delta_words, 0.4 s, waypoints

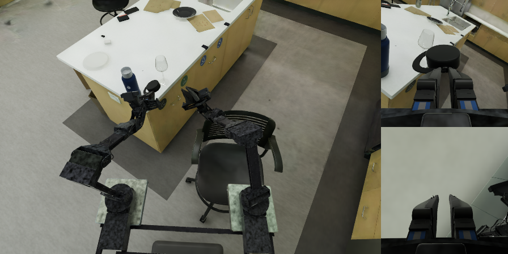R -23 683 598, -56 -82 11, -83 56 -7, 18. L -195 781 660, 18 15 97, 92 -36 -12, 12. Camera 1112, 0 86 51, 100 0 0

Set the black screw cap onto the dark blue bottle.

R left 4 up 48 away 3 tipaway 9 tipleft 3 close 1 L left 2 down 3 away 24 ccw 7 tipleft 2 close 12
